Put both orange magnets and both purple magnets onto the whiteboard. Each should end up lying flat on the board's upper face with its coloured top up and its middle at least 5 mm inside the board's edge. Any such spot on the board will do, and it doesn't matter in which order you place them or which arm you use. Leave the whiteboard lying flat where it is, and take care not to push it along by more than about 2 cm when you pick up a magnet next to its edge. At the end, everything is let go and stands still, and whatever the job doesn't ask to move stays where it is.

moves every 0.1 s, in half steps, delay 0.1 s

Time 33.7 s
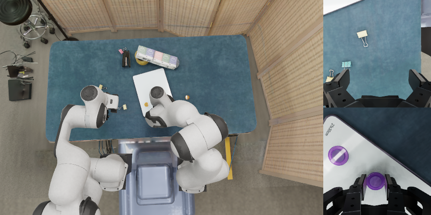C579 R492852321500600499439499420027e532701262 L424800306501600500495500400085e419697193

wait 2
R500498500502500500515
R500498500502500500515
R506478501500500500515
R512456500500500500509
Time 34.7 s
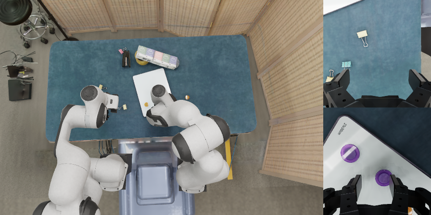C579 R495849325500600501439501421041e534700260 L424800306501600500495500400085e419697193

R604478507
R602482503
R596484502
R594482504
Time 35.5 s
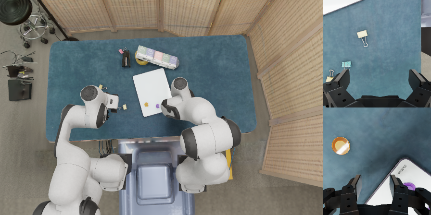C579 R524848333501600501439501421041e542699260 L424800306501600500495500400085e419697193

R562480502
R550486502
R540490501
R538494503
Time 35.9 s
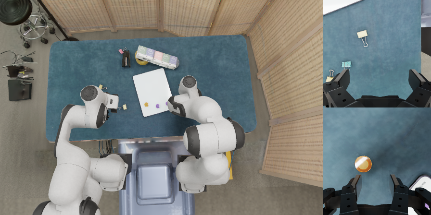C579 R534848336502600501439502421041e545699261 L424800306501600500495500400085e419697193

R536496503
R526504501
R516510500
R508516499495500505500
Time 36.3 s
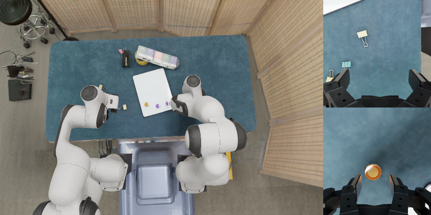C579 R540848336502600501439502421041e546699261 L424800306501600500495500400085e419697193

R504520499497498506500
R504522501
R504518502
R504512502
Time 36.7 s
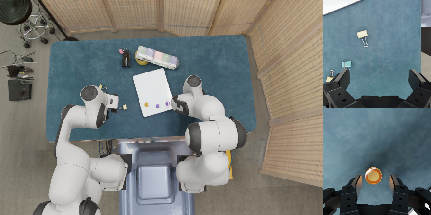C579 R540850336502600500439501421041e547700263 L424800306501600500495500400085e419697193

R504504502
hold
R502498502
R502500500
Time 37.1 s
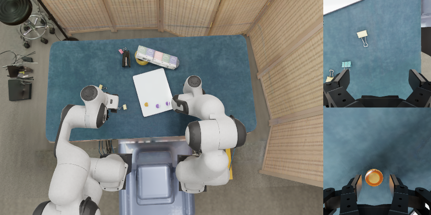C579 R541851336501600500439501421041e547701264 L424800306501600500495500400085e419697193

hold
R498502500
R498504500
R498504500
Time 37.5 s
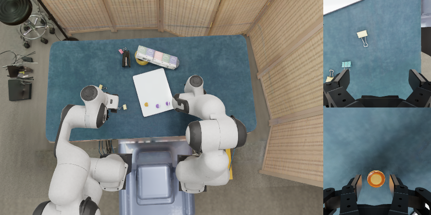C579 R542851337500600500439500421041e547701264 L424800306501600500495500400085e419697193

R498504500
R496504499
R496502499
R496502501
hold
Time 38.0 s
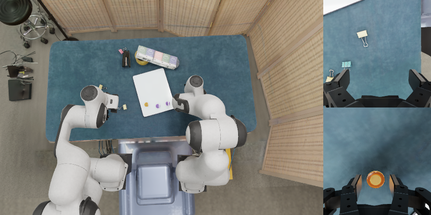C579 R541852336500600499439499420041e548701264 L424800306501600500495500400085e419697193

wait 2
R500506500
R500512500
R500518500
R500518500
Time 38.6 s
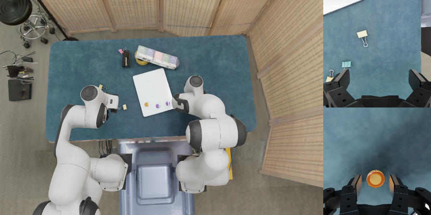C579 R541852337499600500439499420041e548702265 L424800306501600500495500400085e419697193

R500514500
R502508502
hold
hold
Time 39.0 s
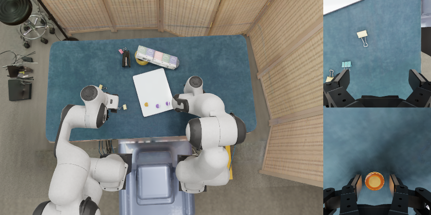C579 R541855337499600499439499420041e548703267 L424800306501600500495500400085e419697193

hold
hold
hold
hold
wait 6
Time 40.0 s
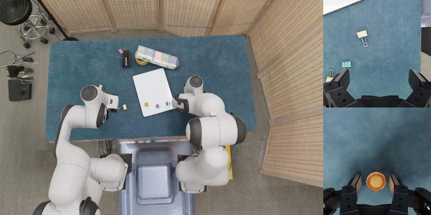C579 R541855337499600500439499421041e548703267 L424800306501600500495500400085e419697193

hold
R498498498500500498460
R498498498500500498460
R500498498500500498460
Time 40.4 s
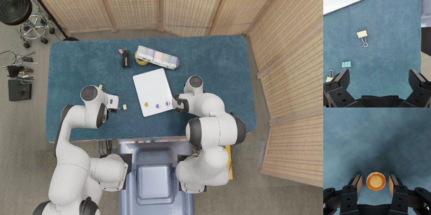C579 R541855337499600500439499420033e548703267 L424800306501600500495500400085e419697193

R499500496498502500474
R499500496498502500473
R501500496498502500473
R497476496
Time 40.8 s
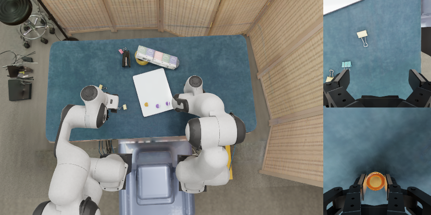C579 R541854337500600500439500421027e547703267 L424800306501600500495500400085e419697193

R490452497
R464442501
R438438508
R414450511
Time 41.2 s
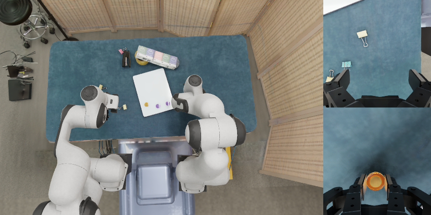C579 R540852337500600499439499421027e547702265 L424800306501600500495500400085e419697193

R400466512
R398480511
R402488512
R405492516
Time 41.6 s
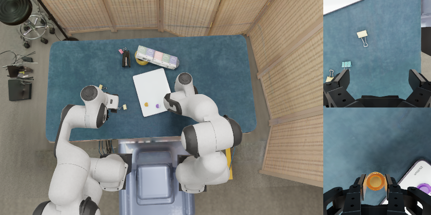C579 R525847339500600500439500421027e542700262 L424800306501600500495500400085e419697193

R411498519
R433502518
R441512517
R450518516
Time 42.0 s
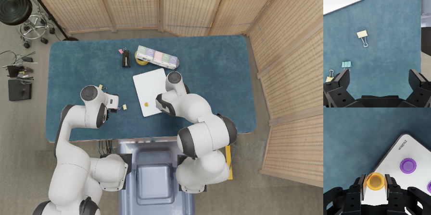C579 R513845340500600500439500421027e539701262 L424800306501600500495500400085e419697193

R452520516
R454518514
R464522514
R476524511
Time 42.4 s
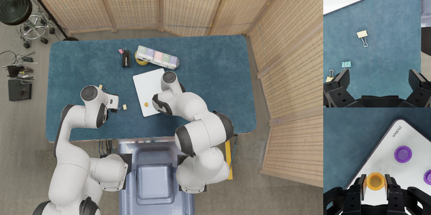C579 R507847341500600500439500421027e537702265 L424800306501600500495500400085e419697193

R485526510
R489526511
R488524513
R488520513
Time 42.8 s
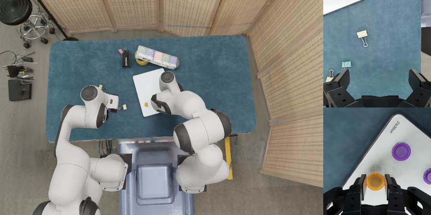C579 R506850340501600499439499421027e536704267 L424800306501600500495500400085e419697193

R488514515
R490510515
R490506515
R490506513
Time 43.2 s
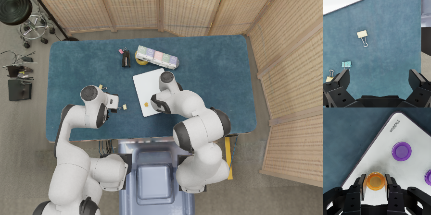C579 R505852340501600498439499421027e535705269 L424800306501600500495500400085e419697193

R490506513
R491506511
R491508507
R493508505
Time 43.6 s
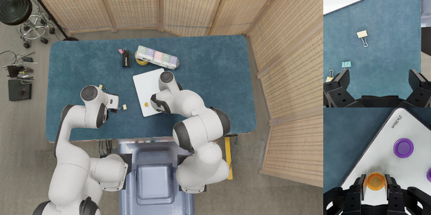C579 R504852342500600499439499421027e535706269 L424800306501600500495500400085e419697193

R496504501
hold
hold
hold
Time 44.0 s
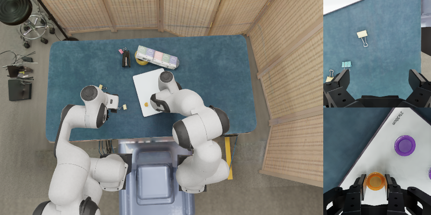C579 R504853342500600499439499421027e535707271 L424800306501600500495500400085e419697193

hold
hold
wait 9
R502498498500500500515
R502498498500500500515
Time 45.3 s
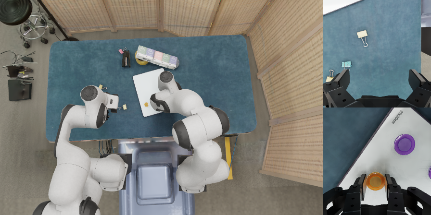C579 R503853342500600499439499421027e535706271 L424800306501600500495500400085e419697193

R502474498500500500515
R502450498500500500509
R502424496
R505408491
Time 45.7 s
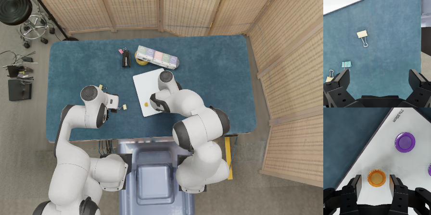C579 R503850343500600500439500421042e535705269 L424800306501600500495500400085e419697193

R510400485496500499540
R511398477496500501540
R516404468496500503540
R521410460496500503530
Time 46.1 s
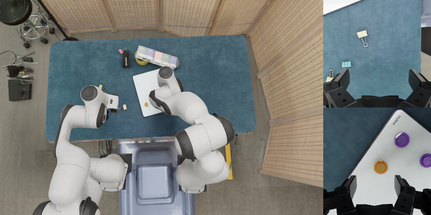C579 R504836345502600502439502421061e537700260 L424800306501600500495500400085e419697193

R535424448496498503518
R546434439494498503506
R550456436493496505500
R548474438493496505500
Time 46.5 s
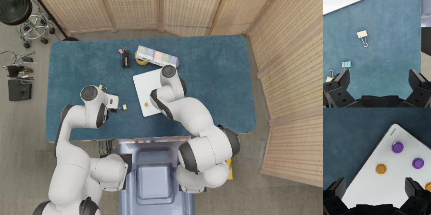C579 R509825341502600502438503422085e539695249 L424800306501600500495500400085e419697193

R539488444495496505500
R530494451495498505500
R521498460495498505500
R516496468495498507500
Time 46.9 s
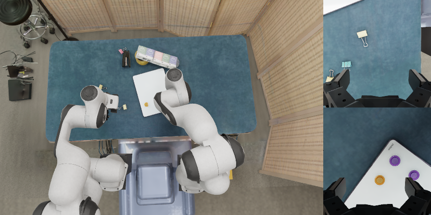C579 R515822335503600501438503421085e541693242 L424800306501600500495500400085e419697193

R516496472497498508500
R515496474497498508500
R515496474497498506500
R515494474497496506500
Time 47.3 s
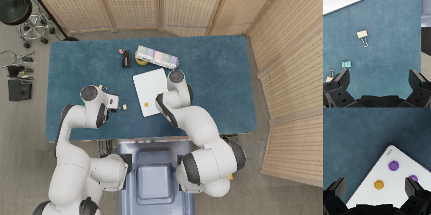C579 R517822333503600500438502422085e542692240 L424800306501600500495500400085e419697193

R511494475497496506500
R509496479497496508500
R504496482497498508500
R502498484497498508500
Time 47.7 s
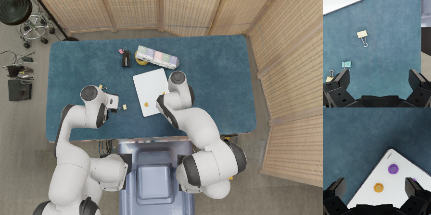C579 R519822331503600500438502421085e542692238 L424800306501600500495500400085e419697193

R500498486497498508500
R500498488497498508500
R501498490497498506500
R501498492
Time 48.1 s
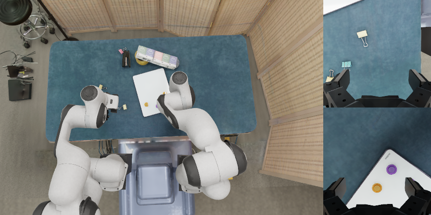C579 R519822330501600500438500421085e542691237 L424800306501600500495500400085e419697193

R499498494
R497498496
R496500498
hold
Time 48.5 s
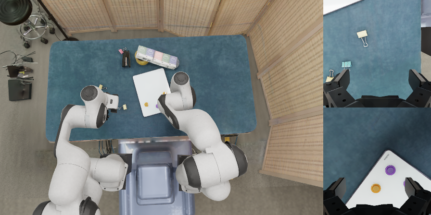C579 R519821330500600499439499421085e542691236 L424800306501600500495500400085e419697193

hold
hold
hold
hold
hold
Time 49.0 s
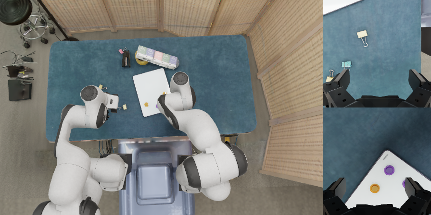C579 R519821329500600499439499421085e542691236 L424800306501600500495500400085e419697193

hold
hold
hold
hold
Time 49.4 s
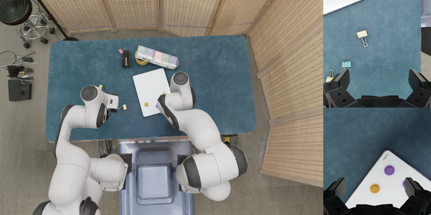C579 R519821329500600499439499421085e542691236 L424800306501600500495500400085e419697193

hold
hold
hold
hold
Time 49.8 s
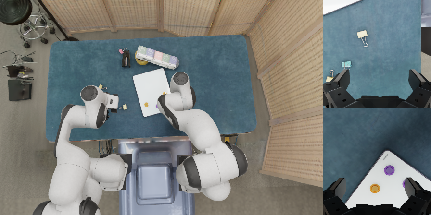C579 R519821329500600499439499421085e542691236 L424800306501600500495500400085e419697193

hold
hold
hold
